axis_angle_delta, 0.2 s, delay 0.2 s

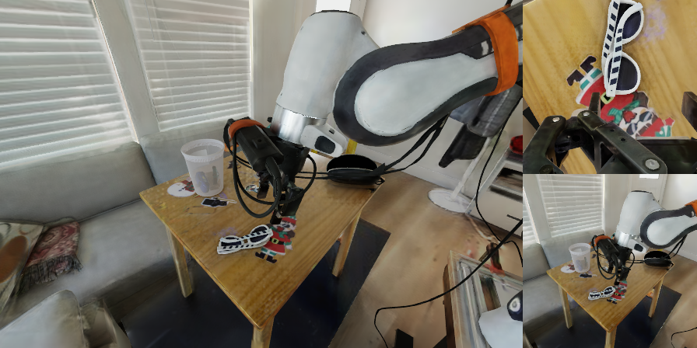R 565 223 76, 18 16 -97, 82 -57 6, 78. Camera 384 514 376, 48 -70 -52, -82 -57 1

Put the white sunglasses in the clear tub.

position: -0.5 1.2 0.1; rotation: 0.64 0.16 -0.75 6.3; gripper: 7.8
